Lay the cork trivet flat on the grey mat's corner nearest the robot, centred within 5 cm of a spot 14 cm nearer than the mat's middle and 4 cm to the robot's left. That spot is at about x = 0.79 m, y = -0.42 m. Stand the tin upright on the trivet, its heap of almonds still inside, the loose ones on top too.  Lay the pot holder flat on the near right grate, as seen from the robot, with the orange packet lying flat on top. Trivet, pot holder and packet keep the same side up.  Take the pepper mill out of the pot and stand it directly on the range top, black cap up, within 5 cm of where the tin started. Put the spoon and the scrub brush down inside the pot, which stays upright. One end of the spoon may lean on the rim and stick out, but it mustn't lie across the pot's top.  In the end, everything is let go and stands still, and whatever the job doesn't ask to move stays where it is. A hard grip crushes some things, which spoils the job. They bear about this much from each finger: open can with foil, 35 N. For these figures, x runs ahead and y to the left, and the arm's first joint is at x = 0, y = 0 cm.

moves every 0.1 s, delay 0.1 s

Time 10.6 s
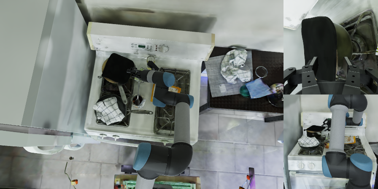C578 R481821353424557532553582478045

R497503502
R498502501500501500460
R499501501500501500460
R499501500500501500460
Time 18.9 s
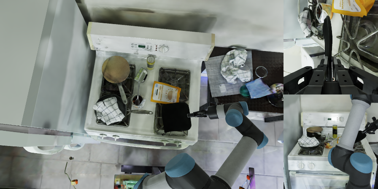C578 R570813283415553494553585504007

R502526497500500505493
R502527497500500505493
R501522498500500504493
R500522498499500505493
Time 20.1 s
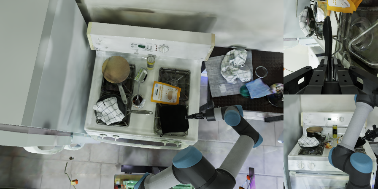C578 R569828282409541493541591503007

R498520499500500504493
R498519499
R499518500
R499514500
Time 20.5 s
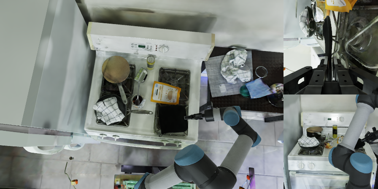C578 R568832282408538493538592503007

R500511500
R500508500500500501538
R500506500500500501538
R500505500500500501538
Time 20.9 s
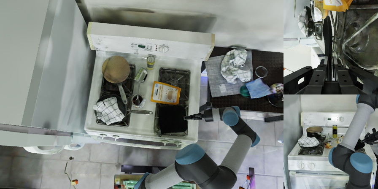C578 R568833282408538493538593503007

R500504500500500501538
R500503500500500501528
R500502500500500500514
hold
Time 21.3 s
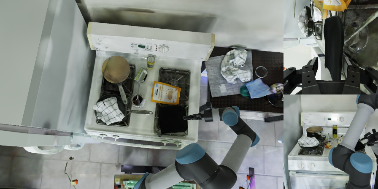C578 R568835282407537493537593503045

hold
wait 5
R501505500500500493500
R501510500501500486500
R505514501501500482500
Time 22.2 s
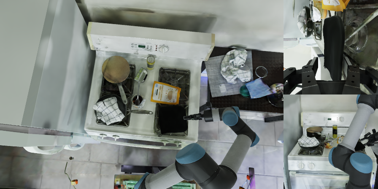C578 R569835282409540493540592503045

R508515501501500479500
R513511502501500483500
R517505502501500488500
R520500502501500492500
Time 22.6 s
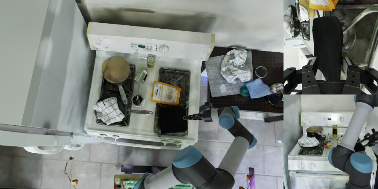C578 R571839282416554494553584503045

R521497502501500496500
R521478502501500491500
R520459502501500486500
R504448512501506489500
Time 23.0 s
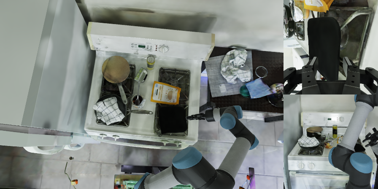C578 R575837283418557494557582504045

R488443521501513493500
R473443530501519498500
R463444536501524502500
R458445539501526505500
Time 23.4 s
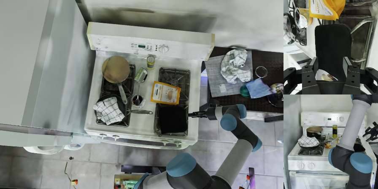C578 R573823288422563503563578497045

R455445541501527506500
R465458532501520505500
R475471522501514504500
R485483513500507503500
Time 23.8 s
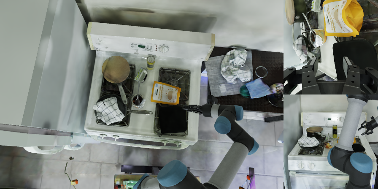C578 R564812296422560520558580485045

R491491506500503501500
R495496503
R497498502
R498499501
